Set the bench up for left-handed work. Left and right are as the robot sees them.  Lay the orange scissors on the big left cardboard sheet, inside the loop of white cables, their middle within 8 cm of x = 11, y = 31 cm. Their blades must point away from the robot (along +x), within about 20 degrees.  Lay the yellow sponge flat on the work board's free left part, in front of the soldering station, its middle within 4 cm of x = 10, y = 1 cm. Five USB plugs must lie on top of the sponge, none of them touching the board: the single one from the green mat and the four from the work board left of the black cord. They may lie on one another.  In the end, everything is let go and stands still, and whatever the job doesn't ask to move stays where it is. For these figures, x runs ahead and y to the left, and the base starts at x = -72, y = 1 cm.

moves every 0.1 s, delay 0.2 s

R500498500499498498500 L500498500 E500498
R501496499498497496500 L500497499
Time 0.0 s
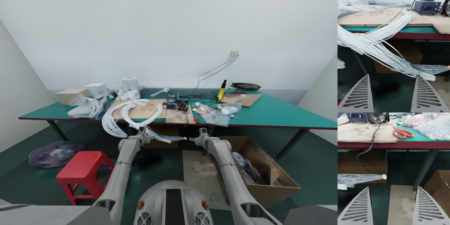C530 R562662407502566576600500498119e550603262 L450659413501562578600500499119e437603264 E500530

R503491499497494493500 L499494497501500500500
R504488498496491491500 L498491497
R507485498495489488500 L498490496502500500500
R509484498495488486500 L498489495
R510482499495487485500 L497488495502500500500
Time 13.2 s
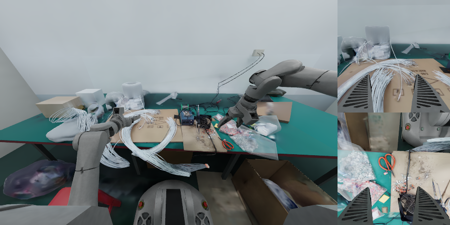C530 R604603381500595531400500500120e631532286 L432597411500534594600500500119e430601257 E500530

B520510500
B520511500
B520511500
B520511500
B520510500
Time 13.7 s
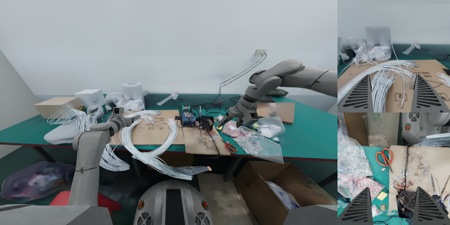C530 R600604379499595531400500499120e628532285 L427598407499534594600500501119e428602254 E500530

B520510500
B520510500
B515508500
B511506500
B506504500
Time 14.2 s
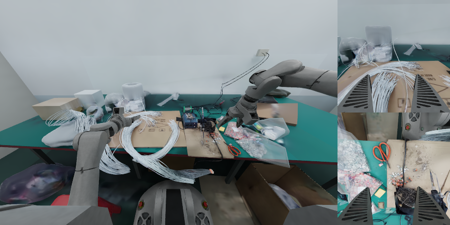C530 R601602378499595531400500499120e628531284 L428596407499534594600500501119e428600253 E500530

hold
hold
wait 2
R506505506500504500488
R511509512501508500488
R517516518501512500483
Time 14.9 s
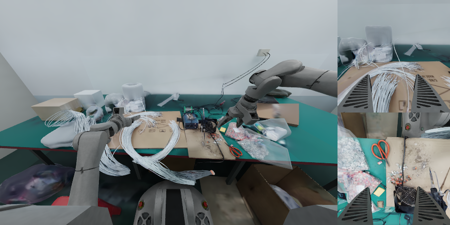C531 R601605377499595532400499500116e628534283 L428599406499534594600500500119e428603252 E500530

R520521520501514500489
R521523522501515500483
R519523522501515499489
R518523522501514499482
R517523523501514499489
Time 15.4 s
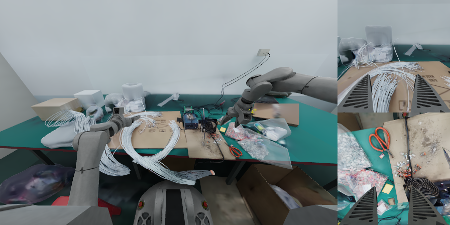C531 R610611388506594535402499522085e626536286 L428599406499534594600500500119e428603252 E500530

R516524524501515499483
R515524524501515499489
R514525524500513499482
R512525524500513499489
R505517514500507499495
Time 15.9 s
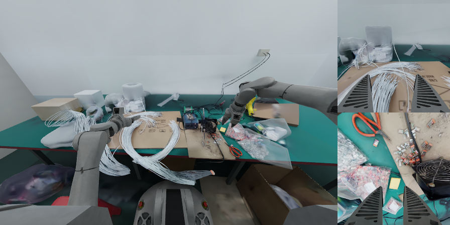C531 R618620401516592535411498546053e620540294 L428599406499534594600500500119e428603252 E500530

R502515511500505499500e489501511
R505517513500506499500e486502514
R501507514501504500500
R499507508500502500500
R502509506500503500500
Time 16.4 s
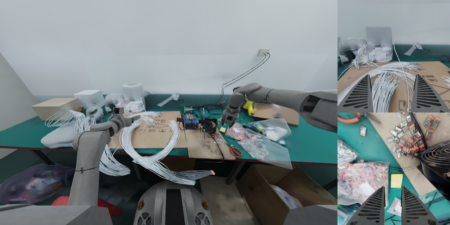C531 R621628409522592533418499557044e613543301 L428599406499534594600500500119e428603252 E500530

R503511506
R503513505500502499500
R502510502
R501510501499501499500
R502510501
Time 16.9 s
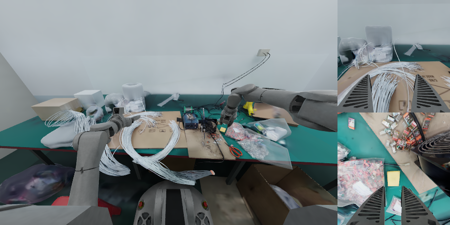C531 R622630413523591534420498560044e608544305 L428599406499534594600500500119e428603252 E500530

R502510501499501500500
R501508499
R501508497
R501509497
R502510498
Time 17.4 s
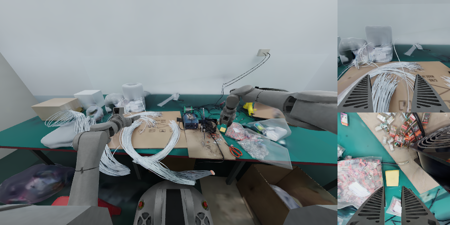C531 R622632415524591533421498562044e606545307 L428599406499534594600500500119e428603252 E500530

R501511498
R500509497
R500506496
R501505496
R501505496
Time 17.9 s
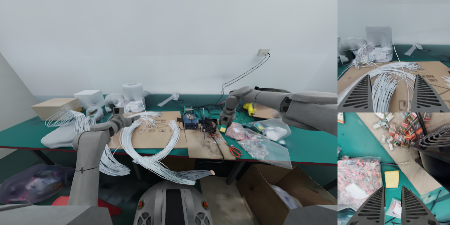C531 R623635416524591533421498562044e604546308 L428599406499534594600500500119e428603252 E500530

R500503497
R500502498
hold
hold
hold
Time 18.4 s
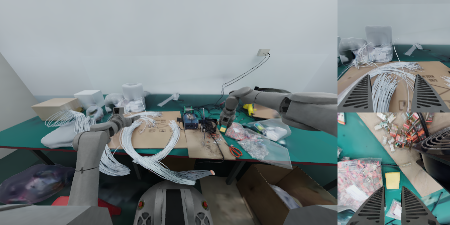C531 R623636415524591533421499561044e604546308 L428599406499534594600500500119e428603252 E500530

hold
R501504499500498500500
R501508499500496500500
R501511499500496500500
R501511500
R503510501
R503509501
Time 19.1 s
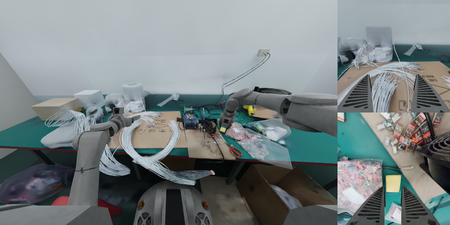C531 R623639415523591534418499558044e604547307 L428599406499534594600500500119e428603252 E500530

R503506500500500499486
R502503499500500499486
R501501500500500500493
R501500500500500500494
R501500500500500500495
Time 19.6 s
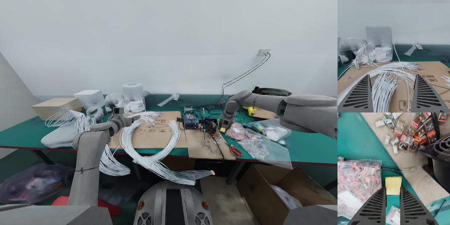C531 R623641415522591534418499557036e603548307 L428599406499534594600500500119e428603252 E500530

R501500500500500500495
R501493499500500500505
R500486499
R498480497
R495476496
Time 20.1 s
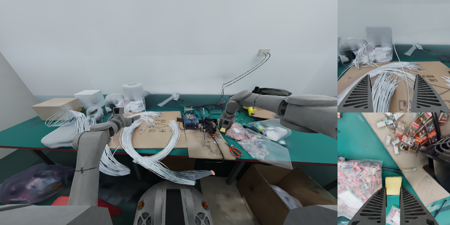C531 R623641414523591534418500557035e604548307 L428599406499534594600500500119e428603252 E500530

R495483500
R498490504
R499494504
R498495504
R498495504
